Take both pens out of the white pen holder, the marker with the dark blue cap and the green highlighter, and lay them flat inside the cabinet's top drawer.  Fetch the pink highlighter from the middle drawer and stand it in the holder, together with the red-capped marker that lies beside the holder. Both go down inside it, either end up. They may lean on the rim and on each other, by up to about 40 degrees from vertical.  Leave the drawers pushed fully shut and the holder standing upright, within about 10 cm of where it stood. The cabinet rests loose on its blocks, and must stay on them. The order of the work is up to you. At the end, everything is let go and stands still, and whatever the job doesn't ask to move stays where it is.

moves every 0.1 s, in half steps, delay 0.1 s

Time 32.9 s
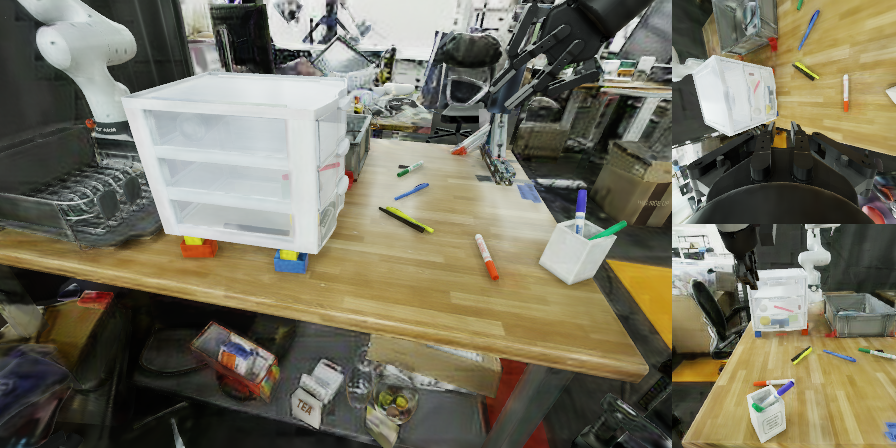C534 R559525374439577516575563479026

R313542588520490582500
R326540579518490576500
R338538570517490570500
R369532552514492556500
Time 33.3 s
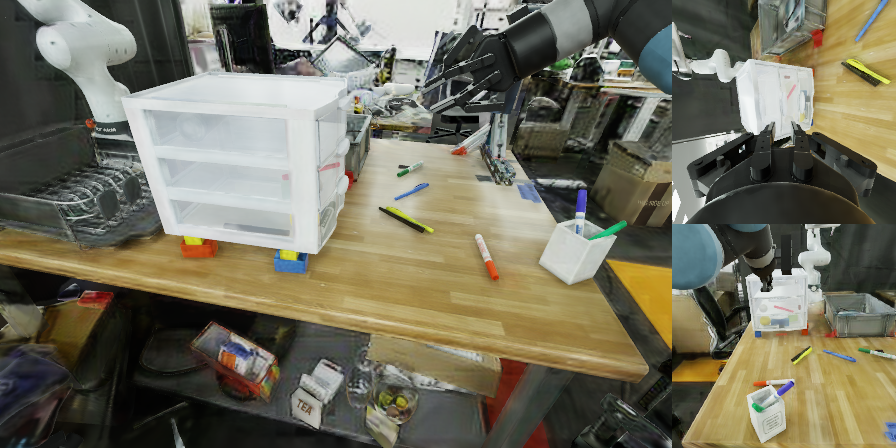C534 R537529387416551520550586488026

R394528540511494545500
R431520523505494530500
R458516512502496518500
R478510503500498510500
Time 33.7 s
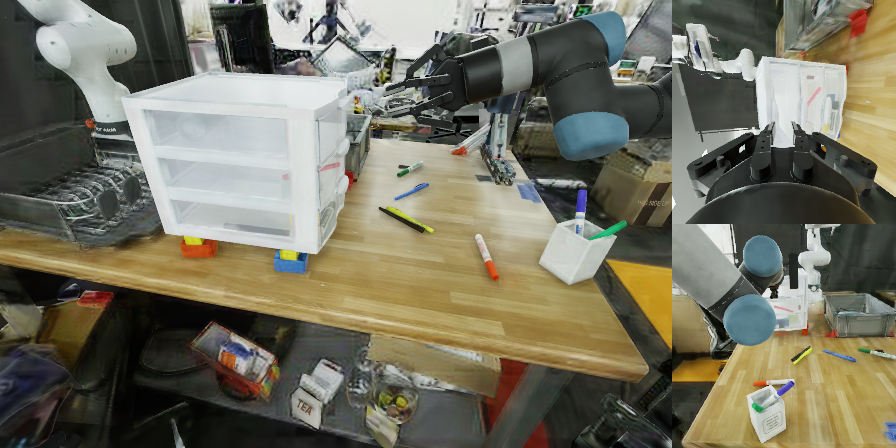C534 R524532393407532520532595493026

R488506501
R494504499
R498504499
hold
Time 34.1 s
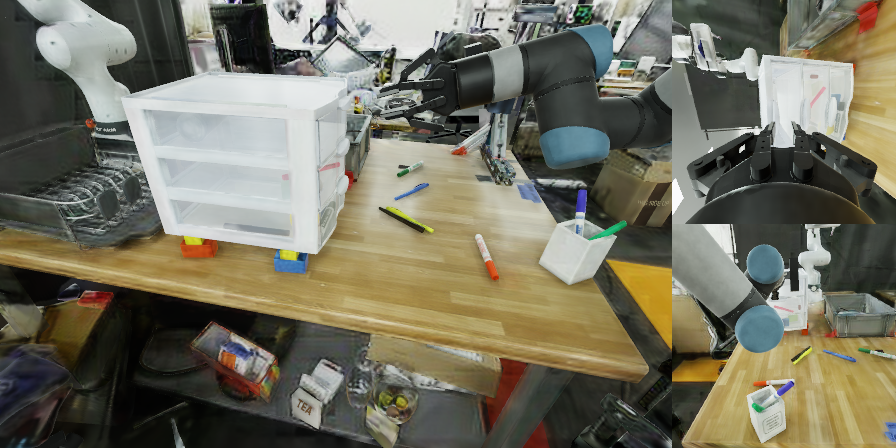C534 R522533393406529519529596494026

hold
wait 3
R480502503
R458502506
R436502509
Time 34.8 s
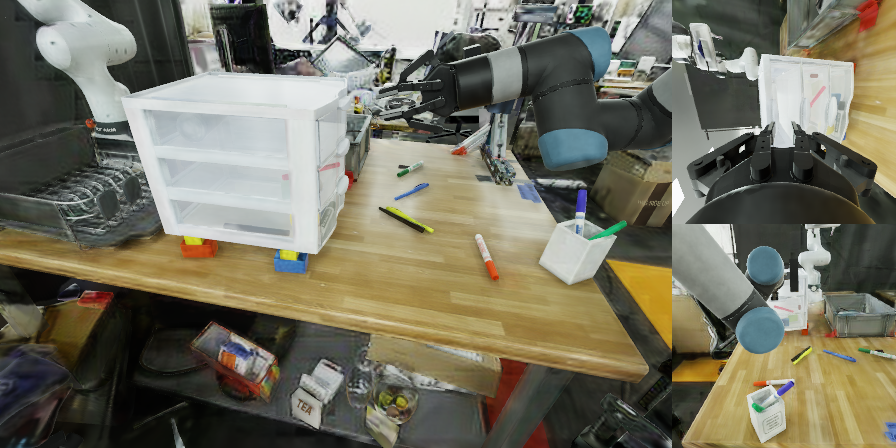C534 R521533393406529519528596494026

R423502512
R427500513
R435500514
R446498513
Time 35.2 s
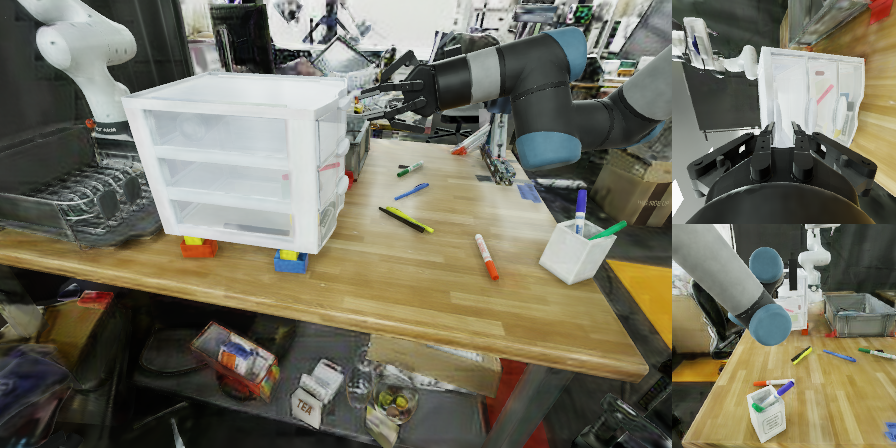C534 R513534394406529519529596493026

R453498511
R467498508
R479498507
R487498505502502500474
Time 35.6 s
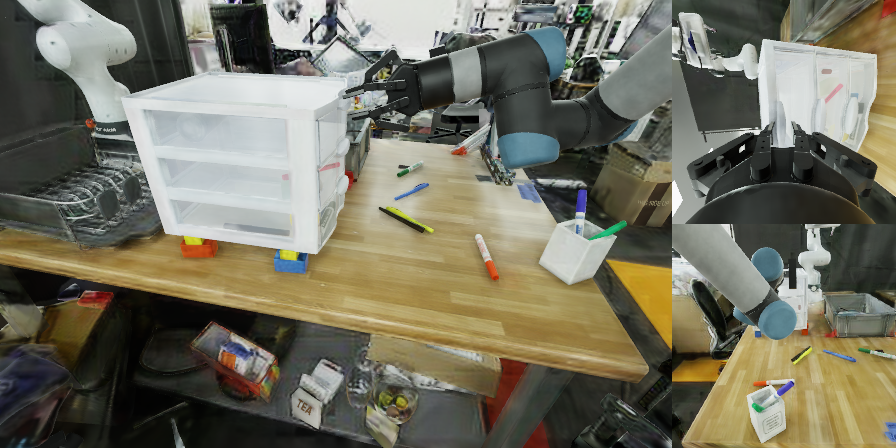C534 R507534395406529519529596493026

R493500504502502500474
R497500503500500500474
hold
R499500502500500500485
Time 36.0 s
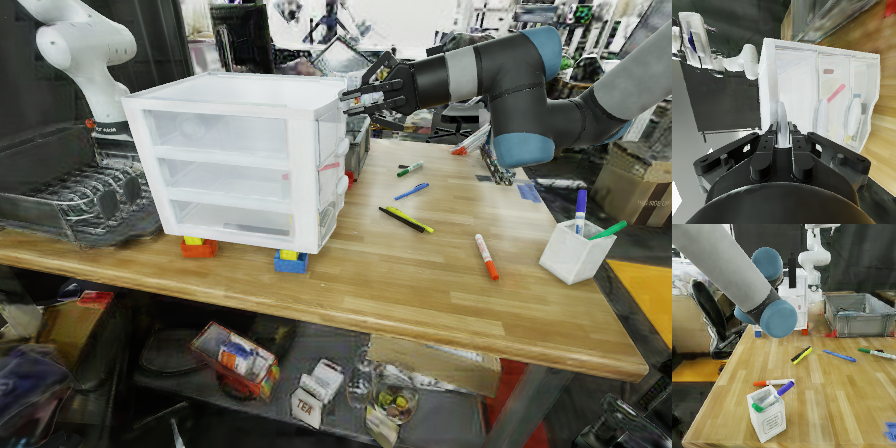C534 R506534395406529519529596494015

R499500502500500500485
R500500502500500500485
R516500498
R532500494
R567500486
R598500480
R629500473
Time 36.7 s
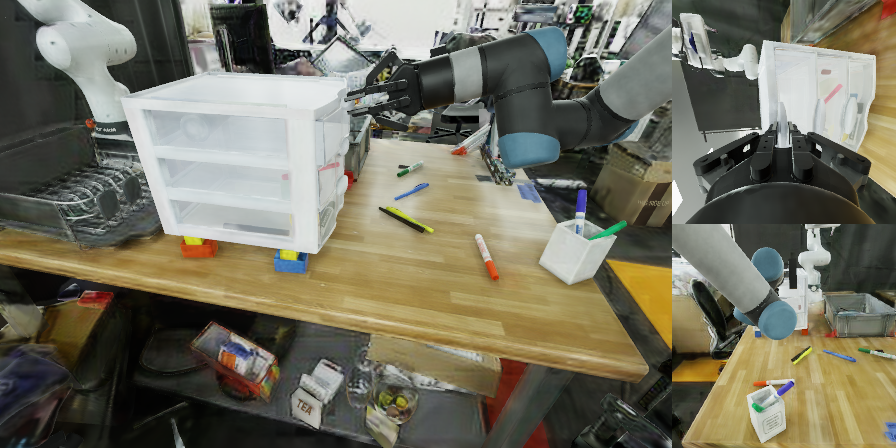C534 R509534395406529519529596494015

R653500467
R668500464
R676500462
R670500463
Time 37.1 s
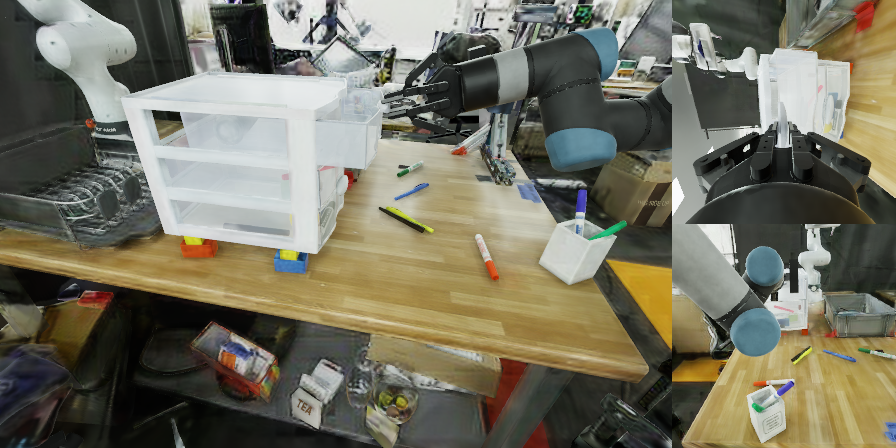C534 R526534392406529519529596494015

R660500465
R633500470
R609500476
R574500482500502500519
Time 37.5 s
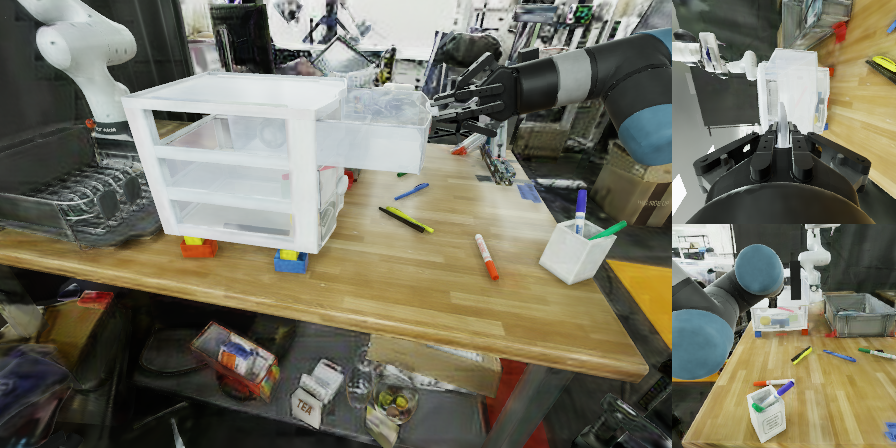C534 R545534388406529518529596494015

R546500487500502500519
R527500491500502500519
R513500495500502500519
R507498496500500500510
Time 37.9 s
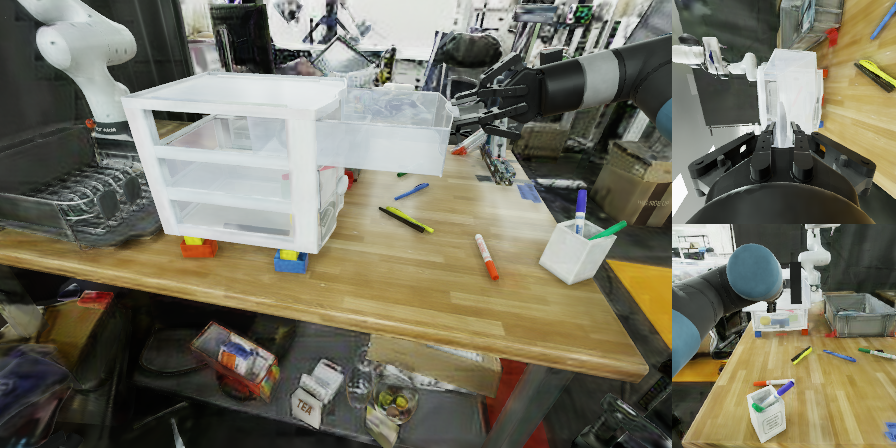C534 R552534386406529519529596493029

R503498497
R503498497
hold
hold
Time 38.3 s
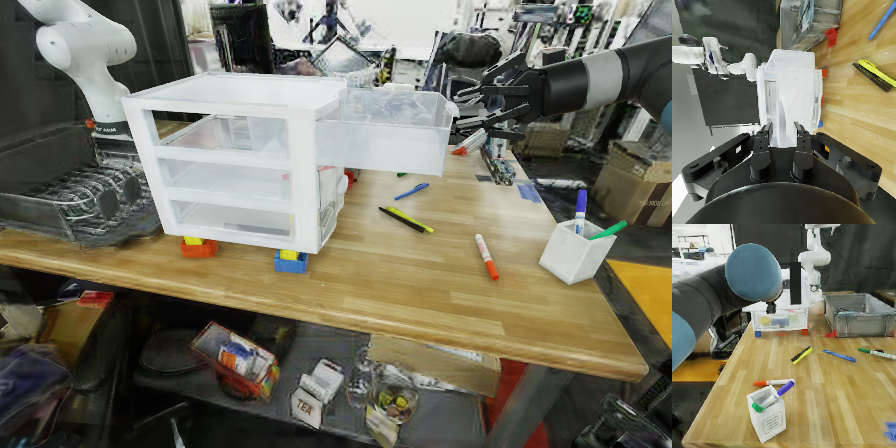C534 R553534386406530519529596493034

hold
R520500497
R541500492
R573510487507500494500
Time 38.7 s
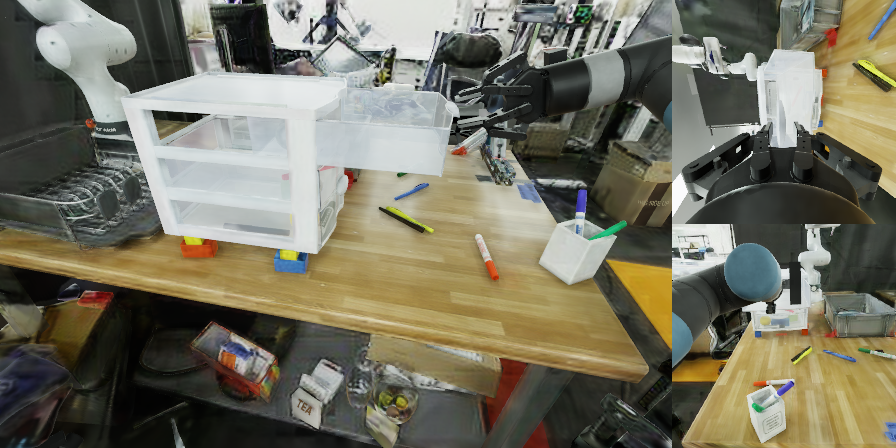C534 R553534386406529519529596493034

R597520483513500487500
R628538477524498474500
R654554471532498463500
R675568466540496453500
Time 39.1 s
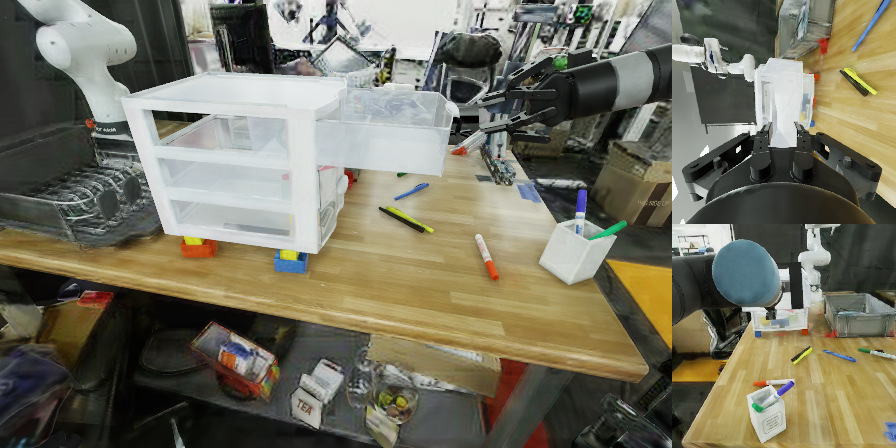C534 R564536384408533521534594498034

R689576463543496448500
R694582461547496446500
R699584462548496445500
R701584462548494443500
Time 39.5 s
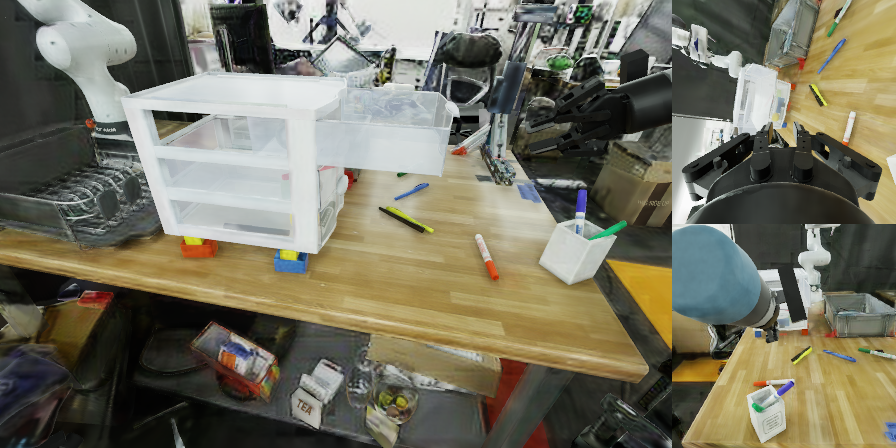C534 R586544381416547527552584515034

R703584463548494443500
R693580466545496446500
R683576466543496448500
R652562472535496459500
